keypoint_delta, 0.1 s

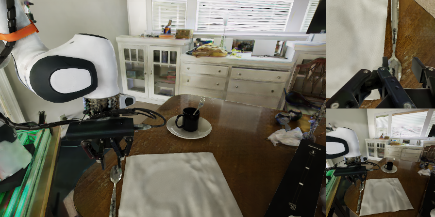R -150 367 365, 1 100 -9, -99 0 -15, 42. Camera 473, 0 45 89, 100 0 0

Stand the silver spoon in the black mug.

R498500496506498494497499493
